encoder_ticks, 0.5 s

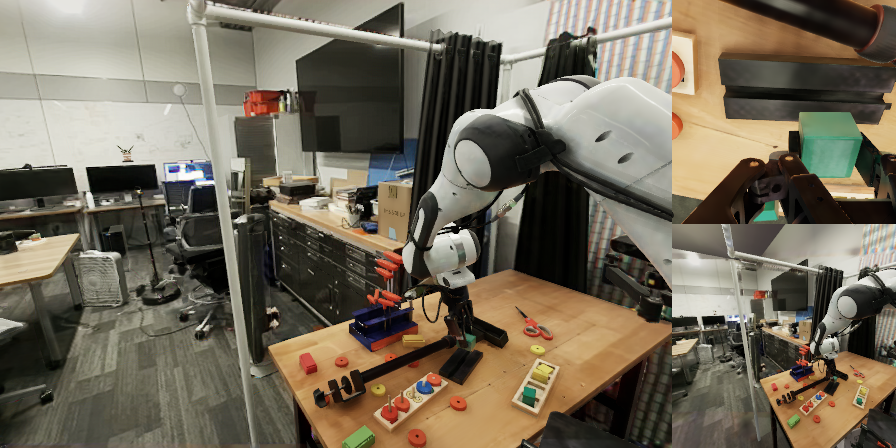R joints -3 42 -32 -110 14 131 134, 437 -338 78, -30 -1 -95, 7 -100 -1, 37. Camera 125 468 606, 69 -69 -24, -71 -70 -2
2019,2525,1679,792,2213,3543,3574,37

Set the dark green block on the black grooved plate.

2011,2559,1705,783,2241,3595,3591,0
